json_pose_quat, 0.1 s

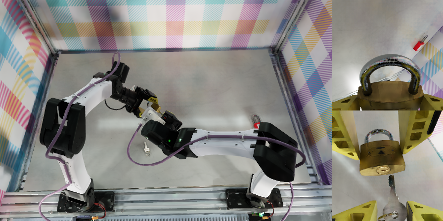R 269 21 151, 85 12 -51, 47 -60 64, 23. L 326 65 133, -8 -79 -61, 57 -54 62, 47. Camera -174 22 948, 51 -1 -86, -2 -100 0
{"right": {"position": [0.269, 0.021, 0.151], "rotation": [0.172, 0.766, 0.410, 0.464], "gripper": 0.023}, "left": {"position": [0.326, 0.065, 0.133], "rotation": [0.410, 0.861, 0.252, -0.164], "gripper": 0.047}}

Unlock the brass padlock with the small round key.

{"right": {"position": [0.270, 0.023, 0.143], "rotation": [0.175, 0.767, 0.384, 0.483], "gripper": 0.000}, "left": {"rotation": [0.409, 0.862, 0.252, -0.164], "gripper": 0.002}}
